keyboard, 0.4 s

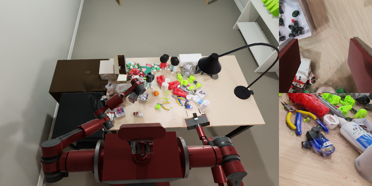R 433 1195 540, -2 35 94, 94 -32 14, 92. L -7 1202 666, 6 99 12, -54 13 -83, 42. Camera 1292, 1 86 51, 100 -1 0

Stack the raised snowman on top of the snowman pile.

L> a20 f12 w60 i2 e13 j1 x1
